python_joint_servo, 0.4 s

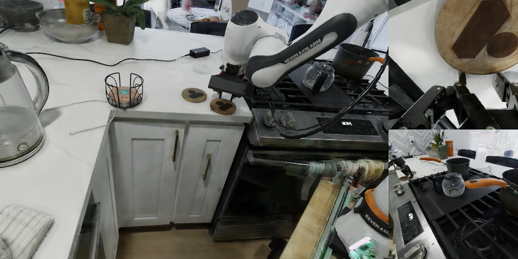R joints -5 9 3 -127 -35 142 89, 586 -75 14, 17 -35 -92, 90 44 0, 36. Camera 209 635 461, 45 -64 -62, -74 -66 14
arm.servo_j([-0.090, 0.157, 0.054, -2.208, -0.616, 2.487, 1.555])
arm.gripper.move(0.036)

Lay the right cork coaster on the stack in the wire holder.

arm.servo_j([-0.063, 0.127, 0.063, -2.243, -0.656, 2.478, 1.628])
arm.gripper.move(0.035)
